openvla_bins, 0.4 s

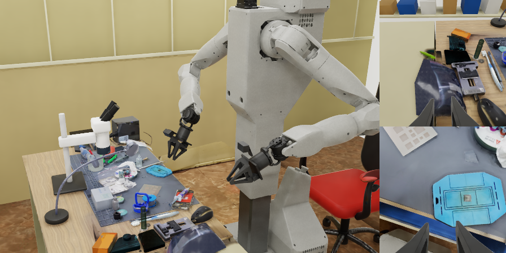R -81 140 2031, -43 90 -10, -68 -25 69, 29. L 144 185 1515, -84 51 -18, -38 -31 87, 18. Camera 908, 0 -94 -34

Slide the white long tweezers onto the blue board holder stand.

122 114 163 127 138 137 67 128 128 128 128 128 128 49
